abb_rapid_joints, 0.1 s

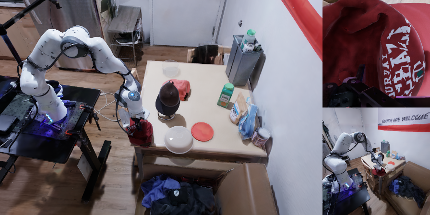R joints 26 43 -17 -121 42 155 -59, 527 65 43, -5 8 -100, -52 85 9, 88. Camera 825 -733 1253, -10 63 -77, 98 18 1
MoveAbsJ [26.0,43.1,-16.8,-120.6,42.3,154.9,-59.1], vmax, fine, tool0;
g_MoveTo 87.6;

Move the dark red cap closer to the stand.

MoveAbsJ [26.1,43.3,-16.8,-120.3,42.8,154.8,-59.6], vmax, fine, tool0;
g_MoveTo 87.8;
